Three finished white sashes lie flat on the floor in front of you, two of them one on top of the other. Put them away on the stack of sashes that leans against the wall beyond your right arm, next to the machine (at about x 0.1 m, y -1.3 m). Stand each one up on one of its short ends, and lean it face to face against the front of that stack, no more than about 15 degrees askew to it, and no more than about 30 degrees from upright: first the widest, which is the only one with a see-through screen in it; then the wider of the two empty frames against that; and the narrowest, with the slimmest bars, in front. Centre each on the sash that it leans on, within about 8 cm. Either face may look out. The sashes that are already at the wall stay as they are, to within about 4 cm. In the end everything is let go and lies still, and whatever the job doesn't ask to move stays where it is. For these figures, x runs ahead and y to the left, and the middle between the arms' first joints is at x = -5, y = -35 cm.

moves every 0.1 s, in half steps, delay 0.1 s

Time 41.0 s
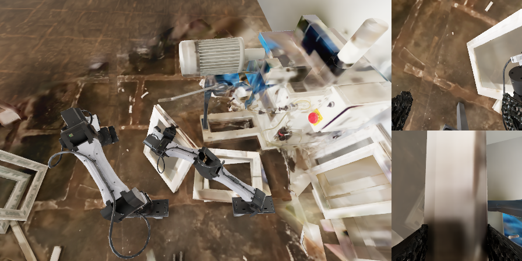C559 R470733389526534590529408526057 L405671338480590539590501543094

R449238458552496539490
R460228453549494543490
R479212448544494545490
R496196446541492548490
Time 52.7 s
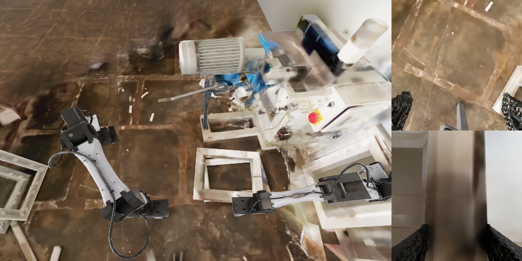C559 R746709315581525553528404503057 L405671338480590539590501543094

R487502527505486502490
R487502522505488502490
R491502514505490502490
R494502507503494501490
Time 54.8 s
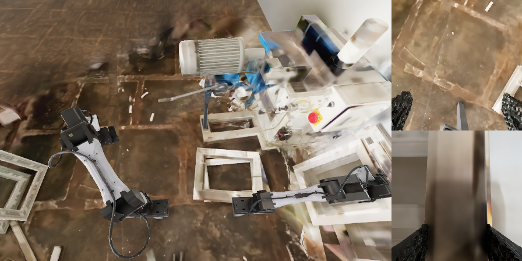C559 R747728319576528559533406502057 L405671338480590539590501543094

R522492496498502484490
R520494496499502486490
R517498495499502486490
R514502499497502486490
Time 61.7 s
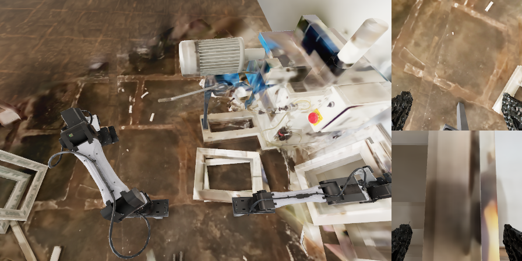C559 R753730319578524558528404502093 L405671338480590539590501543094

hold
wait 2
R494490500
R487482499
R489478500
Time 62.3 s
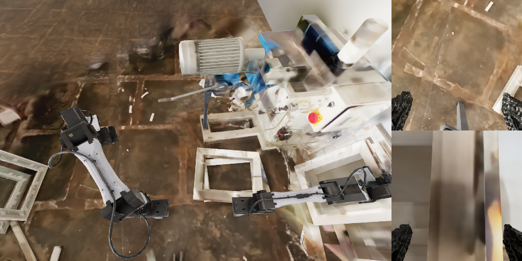C559 R752732319578526558530405502093 L405671338480590539590501543094

R498466501500500494500
R504464500501500491500
R504472500501500491500
R504478499500500494500
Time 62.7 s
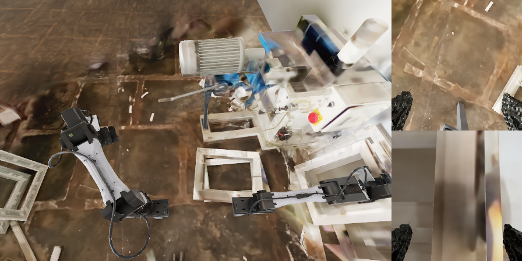C559 R751731319577527558531405503093 L405671338480590539590501543094

R504478500500500494500
R493472498500500494500
R482466498500500494500
R462464498
R452464498
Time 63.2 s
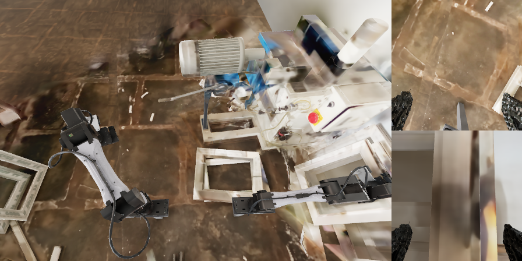C559 R748729319577526558530405503093 L405671338480590539590501543094

R424482504503500501500
R403498511504500509500
R381538526506502526500
R371566543508506538500
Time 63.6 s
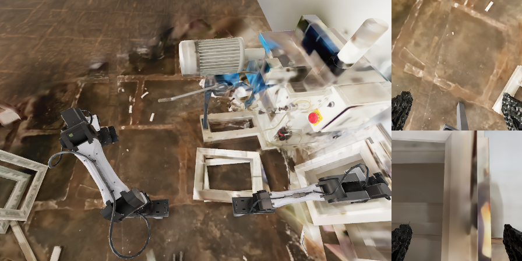C559 R734728318576530557535406503093 L405671338480590539590501543094

R362594555510508548500
R359612556510510556500
R360618549508514559500
R362618542505518561500
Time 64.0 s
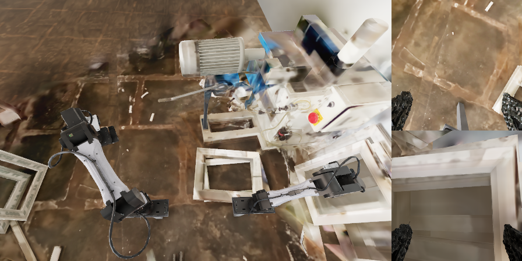C559 R709742327567547558557418501093 L405671338480590539590501543094

R359620541502518564500
R357624540500518565500
R349630538496518566500
R341638533493518569500
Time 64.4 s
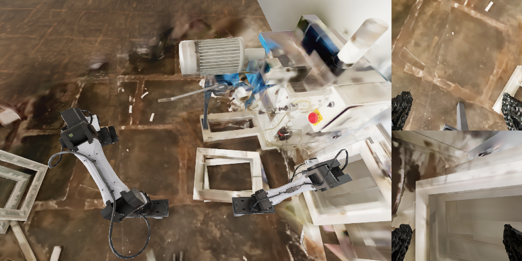C559 R686758336554564555577436499093 L405671338480590539590501543094

R333646530488518572500
R325660524482518574500
R313672516476518576500
R308672510474518575500
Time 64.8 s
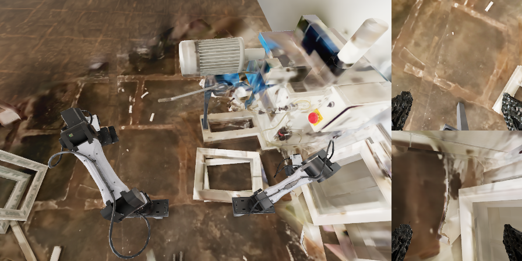C559 R664773346537577552591458499093 L405671338480590539590501543094

R318658501473518567500
R330644494471518561500
R355622487473518552500
R379606483474516543500
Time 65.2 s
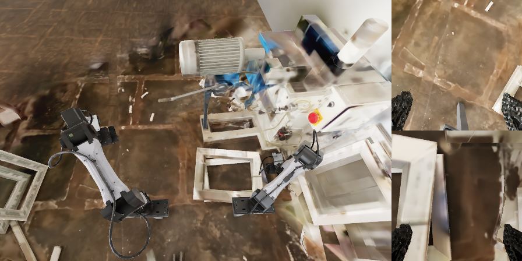C559 R638792352514589544599483501093 L405671338480590539590501543094

R411584482477516535500
R429570479479514528500
R447556469481512523500
R459550462482510520500
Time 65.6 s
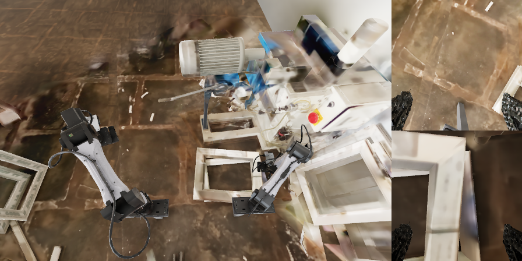C559 R627799355506591541600494498093 L405671338480590539590501543094

R466546458481508518500
R469544459483506516500
R469544459483506516500
R468544457483504516500
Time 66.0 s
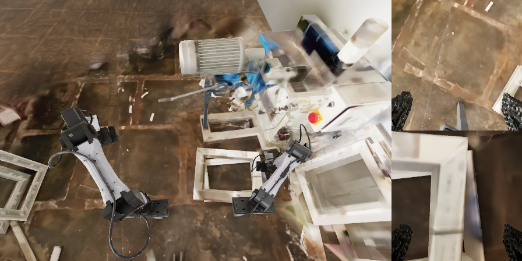C559 R626800355505591540600495497093 L405671338480590539590501543094

R469538461484504513500
R478524472488502509500
R490510487493502505500
R497502497
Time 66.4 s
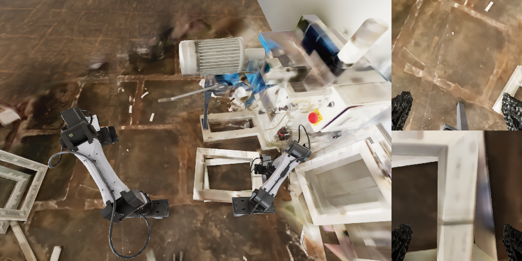C559 R623805351501594534600501495093 L405671338480590539590501543094

hold
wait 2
R499512498
R500522494
R501546487
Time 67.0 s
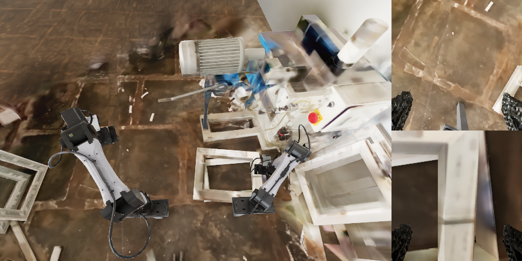C559 R622806350500594533600502494093 L405671338480590539590501543094

R504562483
R511570489505498496500
R520568492508500493500
R526550500511498489500
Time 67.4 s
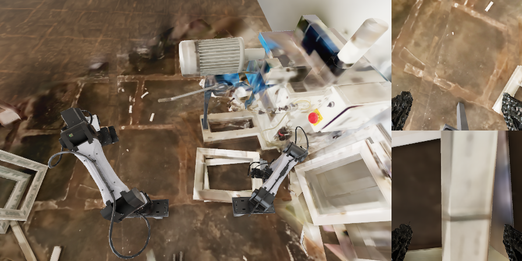C559 R619817345497596528600505493093 L405671338480590539590501543094

R526536507511496489500
R524514512511496489500
R523502515512496491500
R520494513510496492500
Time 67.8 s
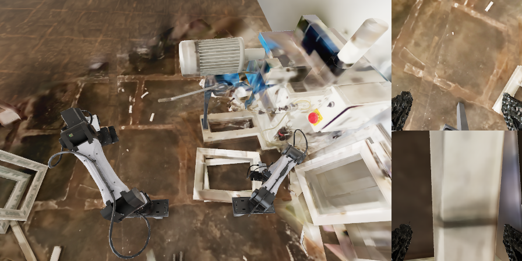C559 R620824344498596529600504493093 L405671338480590539590501543094

R517494510508496493500
R515512511508496493500
R514528509508496493500
R512538508507496495500
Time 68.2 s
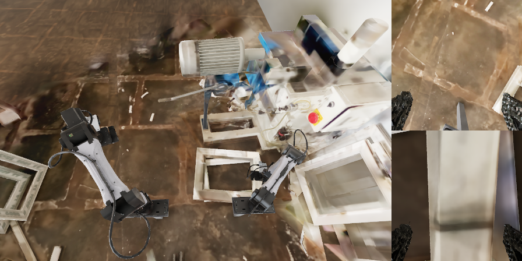C559 R621825345499595530600503493093 L405671338480590539590501543094

R508540503505498496500
R509534505505498496500
R509530507505498496500
R509524507505498496500
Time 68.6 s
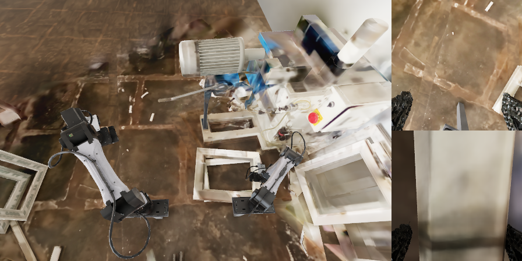C559 R621832344499595531600503493093 L405671338480590539590501543094

R509520505505498496500
R508510503505498496500
R508504503505498496500
R509498505505498496500
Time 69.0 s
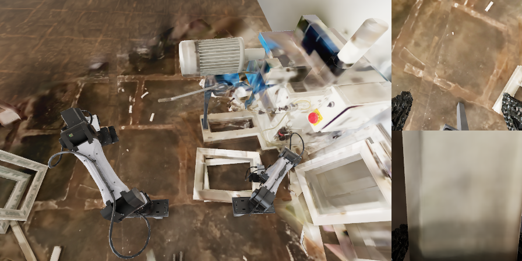C559 R621835344500595531600503493093 L405671338480590539590501543094

R509498505505498496500
R509498505
R509498505
R508498503
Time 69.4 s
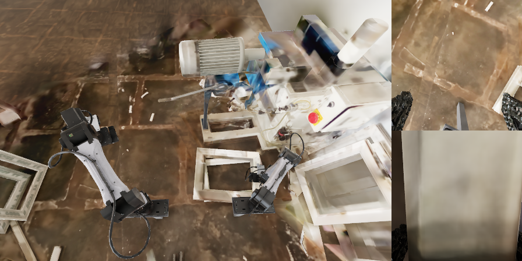C559 R622835345500595532600502494093 L405671338480590539590501543094

R503500503
hold
hold
hold
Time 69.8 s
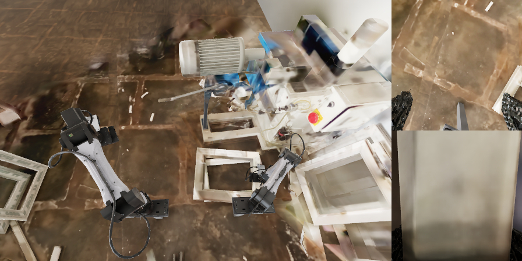C559 R622835345501595533600501494093 L405671338480590539590501543094

hold
hold
R498498501501500502479
R498498501501500502479
R498498501501500502489
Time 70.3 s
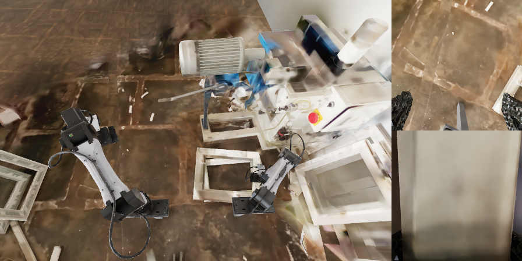C559 R623835345501595533600501494079 L405671338480590539590501543094

hold
hold
hold
R498498501501500502460
R500500500501500502460
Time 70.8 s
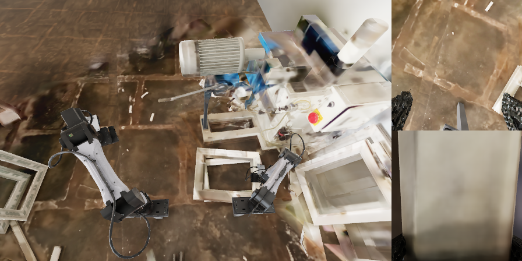C559 R623835345501594533600501494071 L405671338480590539590501543094

R498500501501500502460
R498500501501500502460
R498500501501500502460
R470478510509502522490
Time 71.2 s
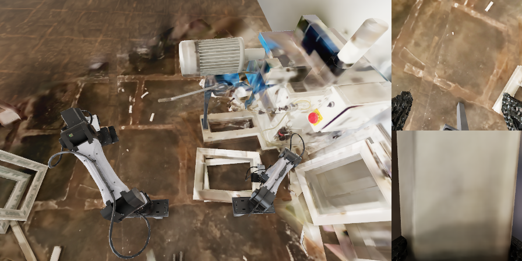C559 R623835345501594533600501494069 L405671338480590539590501543094

R441454519516504541490
R434428528525508552490
R423400535531512563490
R440386533532514558490
R455380533533518551490
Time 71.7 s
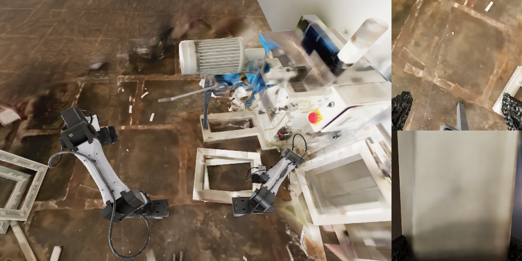C559 R623832342501595532600502492070 L405671338480590539590501543094

R478380526532522543490
R496384517529524536490
R519384516528522528490
R539382517526520518490
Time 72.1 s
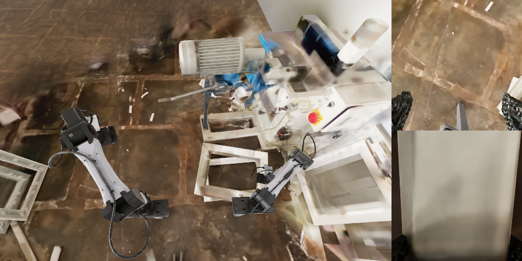C559 R629819339506594534598500483070 L405671338480590539590501543094

R570372524524514507490
R592364530522510500490
R600354529520508496490
R601348527519506494490
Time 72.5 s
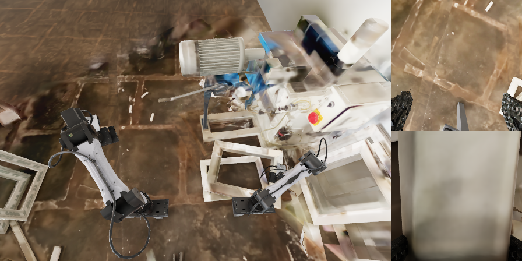C559 R649804336523591534596485476070 L405671338480590539590501543094

R599340521517504493490
R599334517515504490490
R605320510515504483490
R613310507515506477490
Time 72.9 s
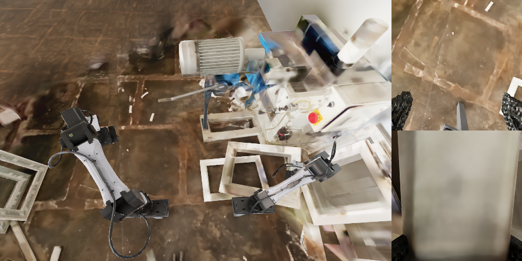C559 R670784333539587530591467476070 L405671338480590539590501543094

R621300508516506470490
R633290510518504463490
R634282518518498458490
R638270523519490456490
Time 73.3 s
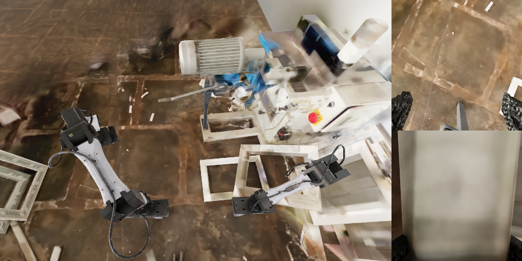C559 R688765327552582525585453477070 L405671338480590539590501543094

R636270523518482454490
R633270520518478452490
R625270517519472450490
R618268516520468447490
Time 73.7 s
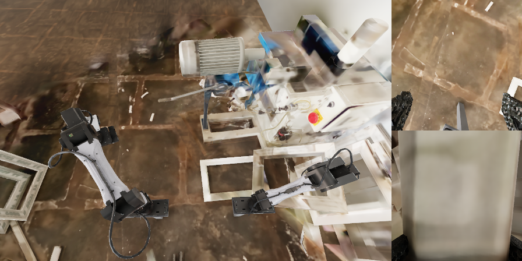C559 R707748323562574525578439486070 L405671338480590539590501543094

R614274515520466442490
R613278513519464439490
R605294514515470436490
R598312515511474431490
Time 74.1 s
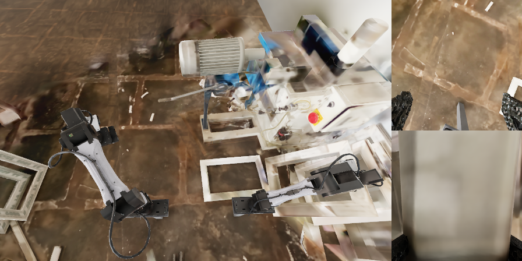C559 R722732318569564533569427497070 L405671338480590539590501543094

R578342517506482435490
R568358518505486436490
R564346520505492438490
R564328520509494436490
